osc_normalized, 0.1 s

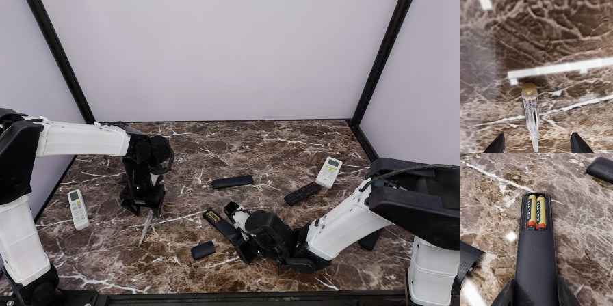R 194 -16 16, 53 60 -60, 75 -66 0, 37. L 237 234 42, -16 1 -99, -8 -100 1, 57. Camera -174 -20 663, 73 3 -68, 4 -100 -1

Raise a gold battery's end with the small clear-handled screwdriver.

[0.000, 0.000, 0.000, 0.000, 0.000, 0.000, 1.00, 0.002, 0.000, 0.001, 0.000, 0.000, 0.000, -0.23]
